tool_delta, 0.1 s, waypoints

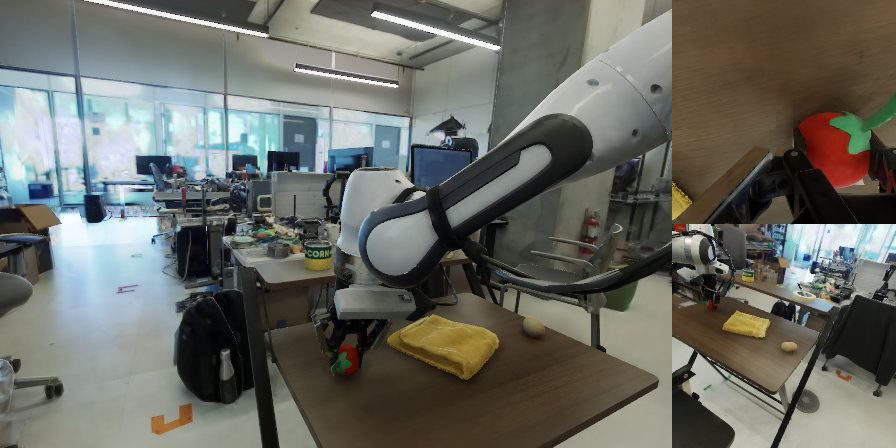R 28 344 534, -9 99 9, -96 -7 -26, 42. Camera 366, 1 17 98, 100 -3 0

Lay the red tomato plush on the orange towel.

R500498501500500500461
